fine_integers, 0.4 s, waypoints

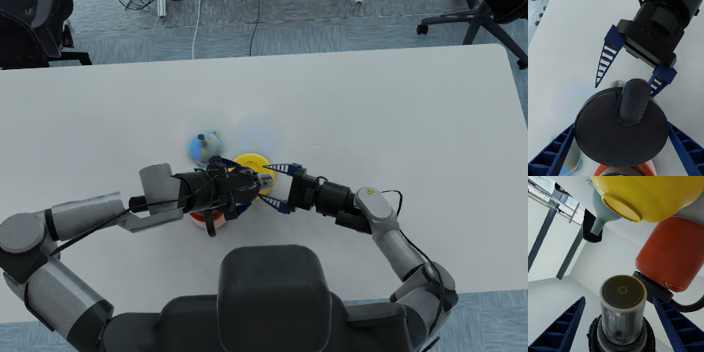R 409 -33 151, 37 92 -15, -81 24 -53, 75. L 380 26 220, 31 -59 -75, -95 -24 -20, 97. Camera 36 -15 1363, 31 -1 -95, -4 -100 0
40922,-3301,15111,-13391,11116,4643,7507,37997,2568,22008,20762,-17437,9503,9660

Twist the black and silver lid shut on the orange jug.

40760,-3743,15125,-13387,11126,4643,7474,38129,2676,22124,20731,-17444,9566,7036
